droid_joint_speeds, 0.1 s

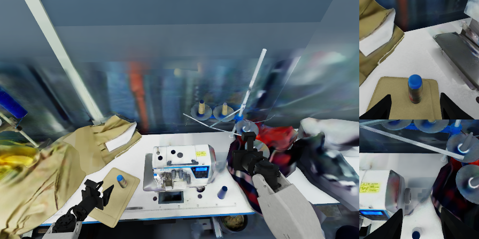R joints 9 -19 13 119 -36 -53 -29, 523 -183 372, 75 4 -66, 6 -100 0, 44. L joints -23 24 8 -88 16 0 27, 462 388 193, 85 -32 -41, -36 -93 0, 55. Torso joints -65. Base. Camera 157 60 1001, 66 0 -75, 0 -100 0

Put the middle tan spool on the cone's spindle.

[-0.41, -0.53, 0.30, 0.11, -1.18, -0.01, -0.86, 0.50, 0.00, 0.00, 0.00, 0.00, 0.00, 0.00, 0.00, 0.37, 0.000, 0.000, 0.000, 0.00]
